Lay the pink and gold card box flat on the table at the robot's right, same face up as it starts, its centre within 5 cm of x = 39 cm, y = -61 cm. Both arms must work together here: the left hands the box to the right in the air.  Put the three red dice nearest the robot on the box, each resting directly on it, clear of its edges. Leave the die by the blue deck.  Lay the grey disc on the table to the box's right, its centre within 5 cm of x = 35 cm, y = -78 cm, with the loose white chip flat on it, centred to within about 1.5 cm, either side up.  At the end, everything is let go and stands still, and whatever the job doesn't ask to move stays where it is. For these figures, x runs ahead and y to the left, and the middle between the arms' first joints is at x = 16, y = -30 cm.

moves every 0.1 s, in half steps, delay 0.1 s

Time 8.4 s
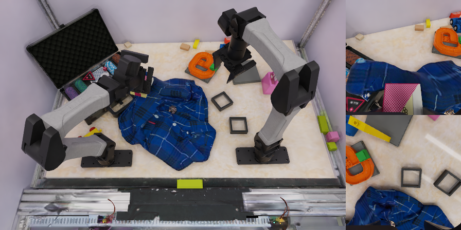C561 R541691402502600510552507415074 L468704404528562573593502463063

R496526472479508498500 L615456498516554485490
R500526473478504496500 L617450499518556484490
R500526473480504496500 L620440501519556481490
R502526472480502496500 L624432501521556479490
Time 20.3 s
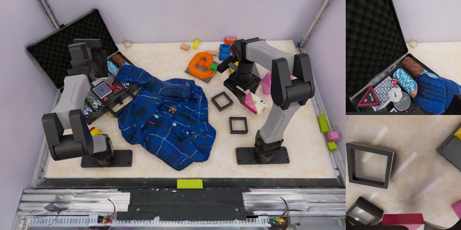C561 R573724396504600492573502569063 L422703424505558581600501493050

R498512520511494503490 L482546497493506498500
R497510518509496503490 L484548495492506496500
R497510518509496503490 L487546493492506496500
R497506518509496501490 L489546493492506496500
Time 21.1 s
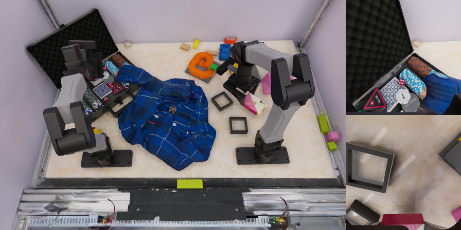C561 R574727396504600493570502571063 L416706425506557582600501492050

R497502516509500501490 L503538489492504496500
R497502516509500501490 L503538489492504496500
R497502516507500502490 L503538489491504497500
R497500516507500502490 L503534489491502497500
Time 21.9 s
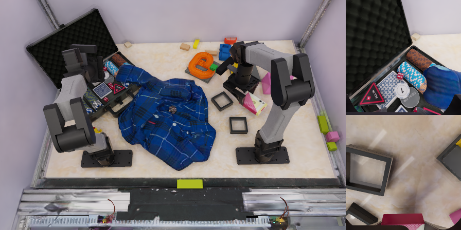C561 R573728398503600496570501572063 L416711424509560579599499490050

hold
hold
L498496501
hold
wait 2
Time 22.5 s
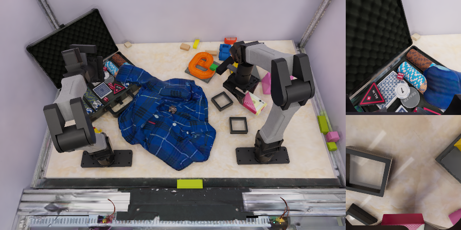C561 R573728398503600497570500572063 L416711424508560579599499490050

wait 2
R500508500 L503518522
R500514500 L505536542
R500520500 L508550554
R501522497 L508548546
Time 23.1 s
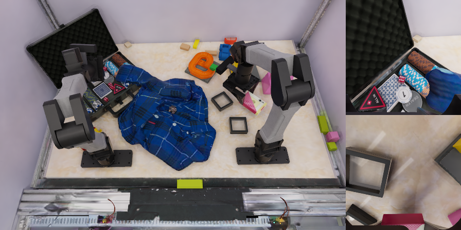C561 R573728399502600498570500572063 L415715428509560579599499489050

R501528496 L509536537
R501532496 L507528529
R501532496 L507528523
R500534494 L507532517
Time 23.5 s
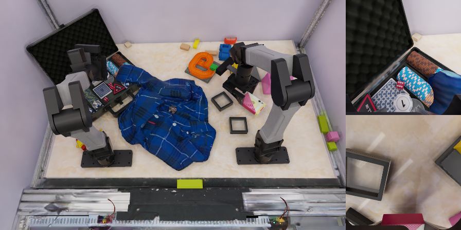C561 R573730399502600499570499572063 L416720432510559580599500488050

R502536493 L506530513
R502538493493500498490 L505526511
R502538493493500498490 L505526509
R502540493493500498490 L507526508
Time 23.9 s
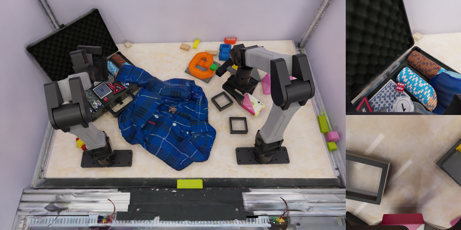C561 R573732399502600500570498572063 L416723434510559580599500488050

R501536491493500498490 L506524506
R501536491493500498490 L508524506496496499500
R501534491493500498490 L508524506495496497500
R501530491491500499490 L508522504495496497500
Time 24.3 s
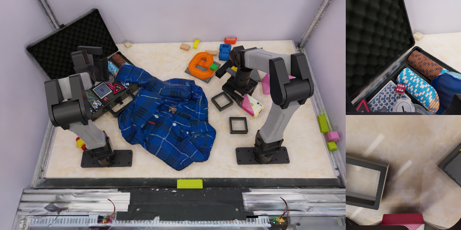C561 R573734400502600501570498572063 L416724435510558581599500488050

R501526489491500499490 L506518500495496497500
R501524489491500499490 L506514500496496499500
R503522489491500499490 L506514500496496499500
R503522489491500499490 L506514498496496499500
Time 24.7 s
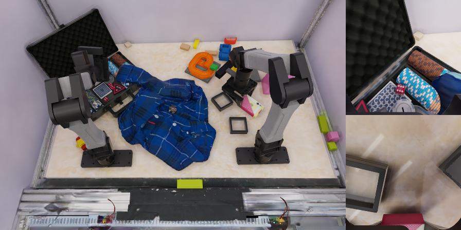C561 R573735400502600501569498572063 L417725435510558581599500488050

R503518489493500498490 L506514498495496497500
R501512491 L503510497
R501510491 L499506498
R501510491
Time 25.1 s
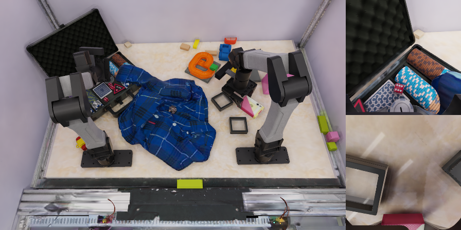C561 R573737399502600499569499572063 L417726435509560580599499490050

R501510491
R501510491
R501510491496500499514 L502502499500502500477
R501508491496500499511 L502502499500502500477
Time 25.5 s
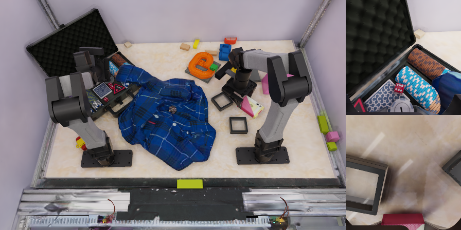C561 R573737399502600499569499572064 L417726435509560580599499490039

R501508491496500499510 L502500499500502500488
L500500500500500500492
R499496503 L500500500498500501492
R499496503 L500500500500500500492
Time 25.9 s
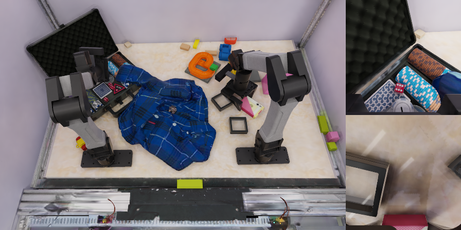C561 R573738398503600497569500572075 L417726435509560580600499490035

R499466503 L501492497
R499440503 L503482497
R499436504 L503482497
R497420509 L508480491
R497416511506500500500 L513480488
R499416509506500500500 L516480485
